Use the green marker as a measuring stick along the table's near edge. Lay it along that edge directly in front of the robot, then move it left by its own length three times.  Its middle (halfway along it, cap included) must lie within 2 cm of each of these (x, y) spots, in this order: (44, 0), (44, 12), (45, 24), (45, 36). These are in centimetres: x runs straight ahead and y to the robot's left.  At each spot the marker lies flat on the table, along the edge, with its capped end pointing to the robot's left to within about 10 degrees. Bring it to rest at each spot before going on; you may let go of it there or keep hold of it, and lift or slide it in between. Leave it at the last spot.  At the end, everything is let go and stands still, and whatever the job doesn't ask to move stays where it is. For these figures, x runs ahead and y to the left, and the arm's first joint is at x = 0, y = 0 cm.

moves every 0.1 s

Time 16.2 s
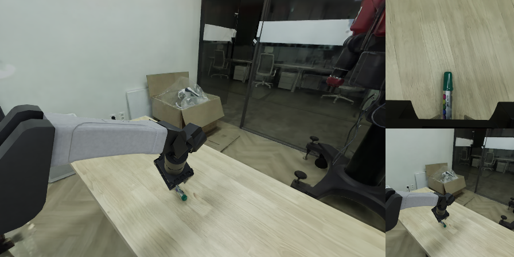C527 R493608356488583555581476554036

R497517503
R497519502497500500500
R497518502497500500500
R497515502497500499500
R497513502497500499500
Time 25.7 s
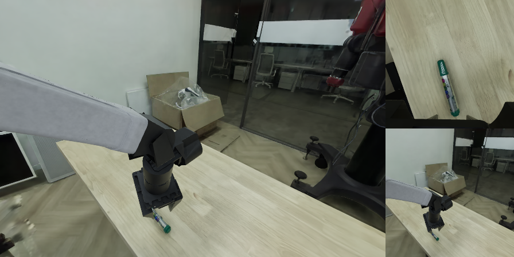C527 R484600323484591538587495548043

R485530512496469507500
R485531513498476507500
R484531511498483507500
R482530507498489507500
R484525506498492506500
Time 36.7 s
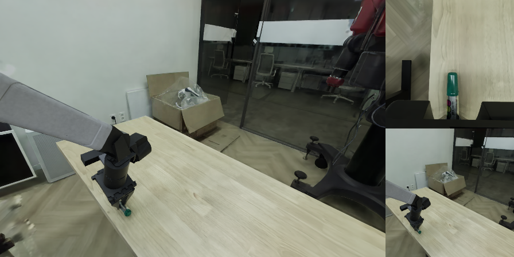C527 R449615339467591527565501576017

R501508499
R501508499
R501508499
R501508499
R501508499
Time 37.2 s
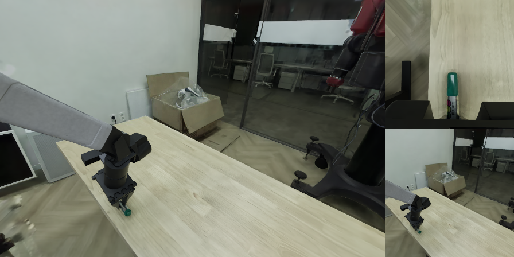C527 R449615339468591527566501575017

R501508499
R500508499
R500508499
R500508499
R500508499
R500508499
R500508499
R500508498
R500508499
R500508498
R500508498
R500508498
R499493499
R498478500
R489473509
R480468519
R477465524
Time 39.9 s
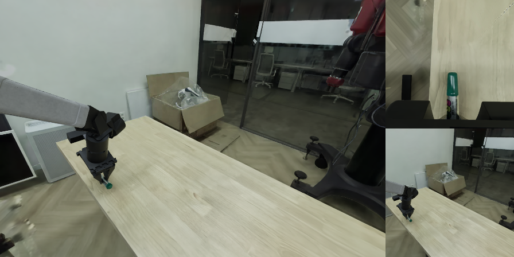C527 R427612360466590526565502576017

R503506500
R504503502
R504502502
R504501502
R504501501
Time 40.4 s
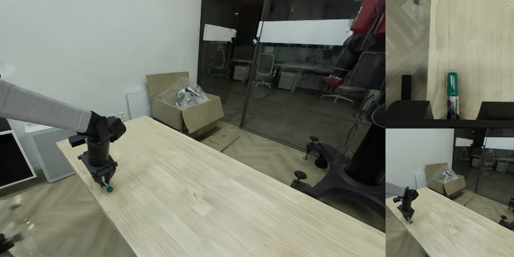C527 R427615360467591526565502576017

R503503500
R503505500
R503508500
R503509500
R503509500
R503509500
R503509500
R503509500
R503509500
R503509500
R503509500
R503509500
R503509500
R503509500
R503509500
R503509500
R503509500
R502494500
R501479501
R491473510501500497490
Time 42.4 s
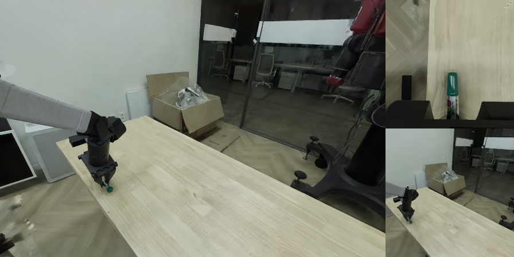C527 R427615360467591526566503575017

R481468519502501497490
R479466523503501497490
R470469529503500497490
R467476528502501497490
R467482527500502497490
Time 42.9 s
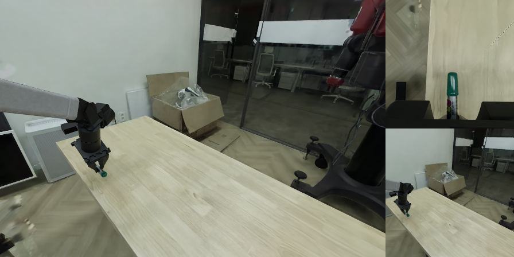C527 R417607371469590531565496576017

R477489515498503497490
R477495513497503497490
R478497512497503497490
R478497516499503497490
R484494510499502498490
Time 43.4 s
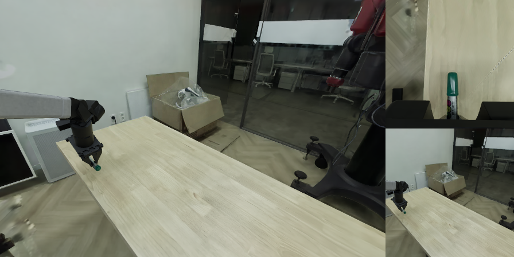C527 R408609380471590532565494576017

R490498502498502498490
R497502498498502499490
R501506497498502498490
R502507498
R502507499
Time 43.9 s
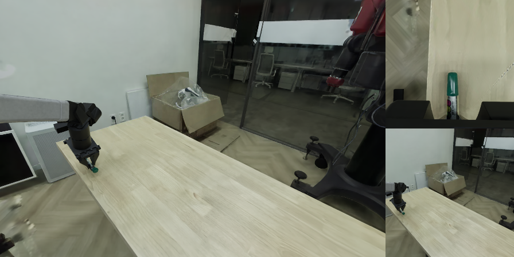C527 R405613380471591531565495576017

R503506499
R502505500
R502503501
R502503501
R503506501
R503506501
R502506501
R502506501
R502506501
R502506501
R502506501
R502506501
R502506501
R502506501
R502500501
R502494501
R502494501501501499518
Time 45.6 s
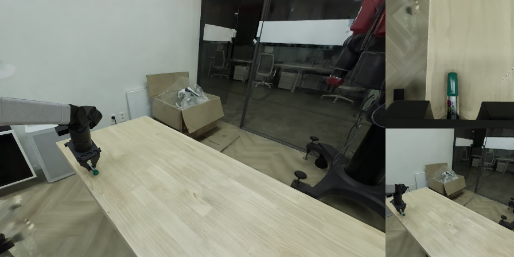C527 R405615380471591530565495576017

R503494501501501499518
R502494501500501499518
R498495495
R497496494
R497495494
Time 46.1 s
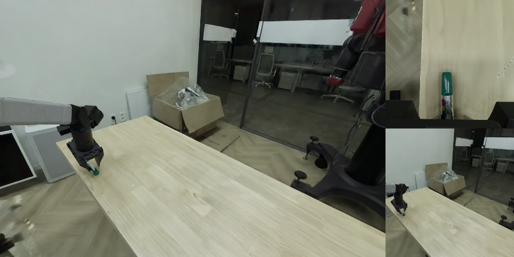C527 R407615381472590533566493575034

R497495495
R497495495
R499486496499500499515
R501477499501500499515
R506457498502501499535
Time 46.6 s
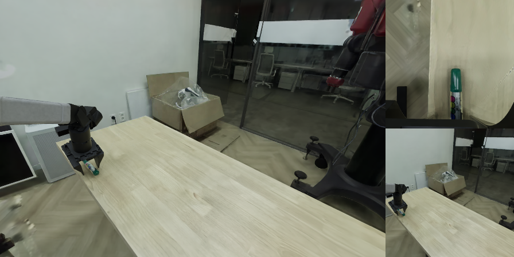C527 R406615377472592527566498575056

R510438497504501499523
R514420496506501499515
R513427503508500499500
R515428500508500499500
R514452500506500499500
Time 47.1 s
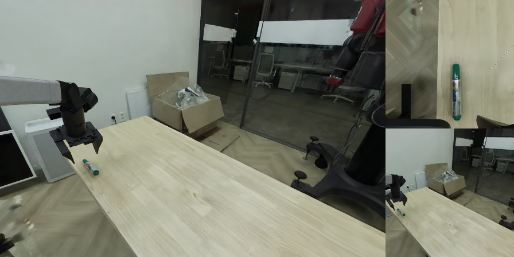C527 R407597375472592528566497575075

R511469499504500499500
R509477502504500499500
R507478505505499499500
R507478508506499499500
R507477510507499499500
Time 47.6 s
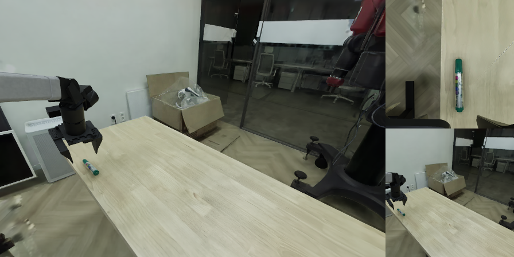C527 R408595373472592526566499575075

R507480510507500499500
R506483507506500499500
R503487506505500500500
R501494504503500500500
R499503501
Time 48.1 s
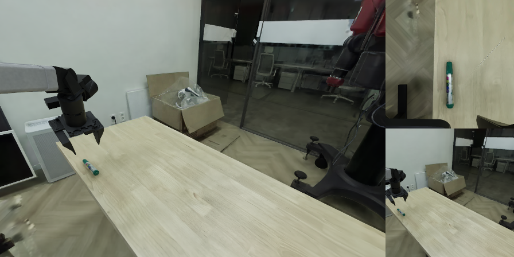C527 R410588376473591533566493575075

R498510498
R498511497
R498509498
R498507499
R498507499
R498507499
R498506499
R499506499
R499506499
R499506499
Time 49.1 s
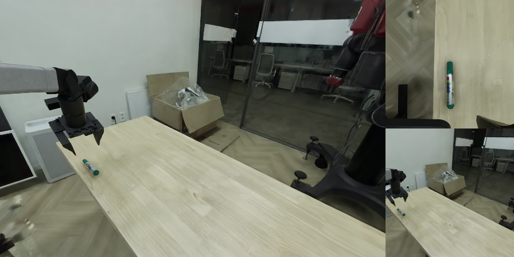C527 R410589375473591532566493575075

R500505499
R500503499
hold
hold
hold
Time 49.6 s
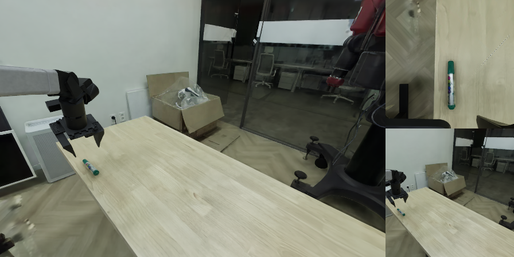C527 R410590375473591531566494575075

hold
hold
hold
hold
hold
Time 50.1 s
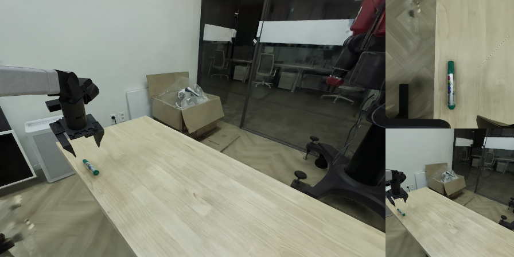C527 R410590375473591531566494575075

hold
hold
hold
hold
hold
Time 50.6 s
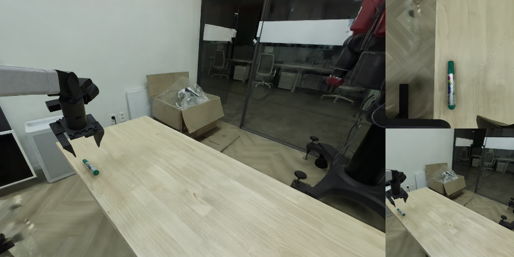C527 R410590375473591531566494575075

done
